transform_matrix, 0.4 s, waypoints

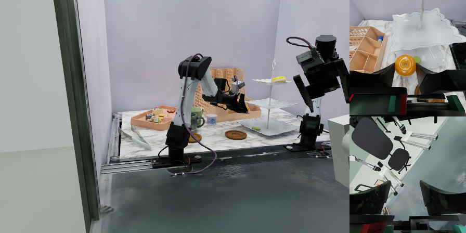R -282 -91 297, -76 56 -34, 65 61 -45, 88. L 298 -129 114, 13 -96 -23, -99 -13 -1, 59. Camera -875 492 478, 93 -19 -30, -20 -98 0
right matrix: 0.049 0.653 -0.756 -0.282 0.561 0.608 0.562 -0.091 0.827 -0.451 -0.336 0.297; gripper: 0.088
left matrix: 0.016 -0.991 0.129 0.298 -0.232 -0.129 -0.964 -0.129 0.973 -0.015 -0.232 0.114; gripper: 0.059

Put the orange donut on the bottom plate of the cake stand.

right matrix: 0.049 0.652 -0.757 -0.282 0.561 0.609 0.561 -0.091 0.826 -0.452 -0.336 0.298
left matrix: 0.032 -0.980 0.197 0.316 -0.221 -0.200 -0.955 -0.165 0.975 -0.013 -0.223 0.081; gripper: 0.044
